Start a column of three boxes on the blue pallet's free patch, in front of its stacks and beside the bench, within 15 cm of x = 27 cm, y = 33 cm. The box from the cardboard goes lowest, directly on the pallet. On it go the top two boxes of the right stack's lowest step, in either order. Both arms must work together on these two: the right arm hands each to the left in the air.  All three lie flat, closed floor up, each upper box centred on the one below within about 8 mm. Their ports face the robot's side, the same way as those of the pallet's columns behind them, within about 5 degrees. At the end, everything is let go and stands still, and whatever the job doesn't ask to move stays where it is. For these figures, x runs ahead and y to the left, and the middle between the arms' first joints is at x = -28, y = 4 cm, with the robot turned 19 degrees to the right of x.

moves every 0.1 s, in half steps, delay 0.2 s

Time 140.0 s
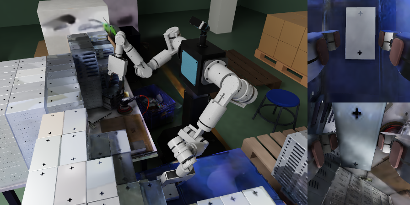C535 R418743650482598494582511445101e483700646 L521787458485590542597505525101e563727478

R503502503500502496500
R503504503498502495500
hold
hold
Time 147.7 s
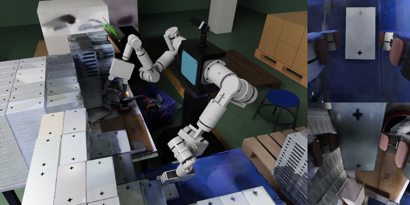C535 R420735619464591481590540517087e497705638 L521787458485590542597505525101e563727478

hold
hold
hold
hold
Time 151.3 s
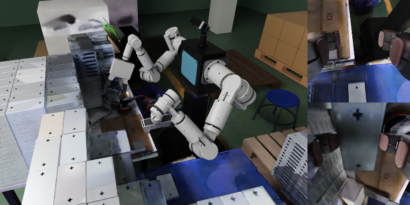C535 R420735618464591481590540517087e498705637 L503737522500577564598488515101e563704447

L485502512e489498507
L446504542500494500500e466494524
L399506582499490502500e437490545
L365506616495490507500e411480567
L341508646491490512500e397468588
L335500665487492519500e393452603
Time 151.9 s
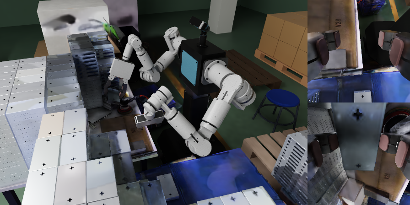C535 R420735618464591481590540517087e498705637 L487738533495578563597490521101e555702453

L335490676481496527500e395440617
L342472678479498535500e407430624
L368456673480502537500e426430620
L392446648482504538500e447434604
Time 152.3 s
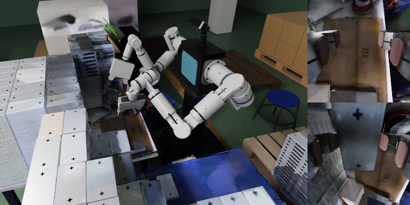C535 R420735618464591481590540517087e498705637 L450737568477582553596509528101e534692474

L427450618486506531500e466448581
L461466571493504519500e482468549
L488488527497502508500e493488519
L498498506
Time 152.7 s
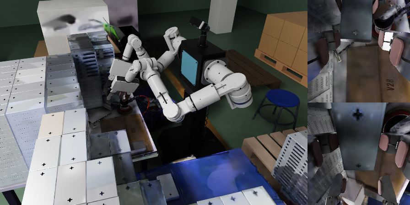C535 R420735618464591481590540517087e498705637 L430727597459579545591534523101e523681494

hold
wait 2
L493508502498502499500
L486516503498506499500
L490510503e501516522
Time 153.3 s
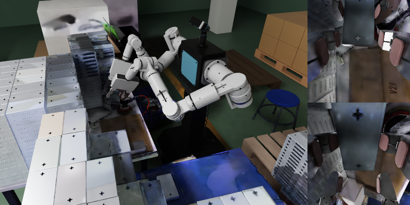C535 R420735618464591481590540517087e498705637 L428727598457579544590536522101e522680496

L494510504e502524524
L493514506
L496510505
L496506505
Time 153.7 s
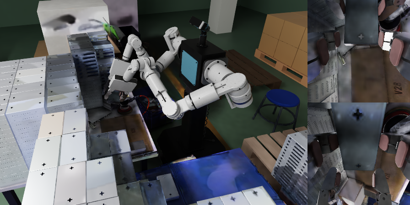C535 R420735618464591481590540517087e498705637 L426729598458579545591537520101e522681499

L497506509
L496506511
L496504511e499506519
L499502508e501508515
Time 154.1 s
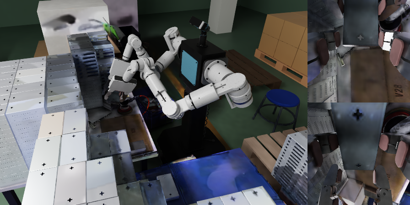C535 R420735619463591481590540517087e498705637 L425730600458579545591537520101e522682501

L501504509
L497504508
L497504508
L498502506
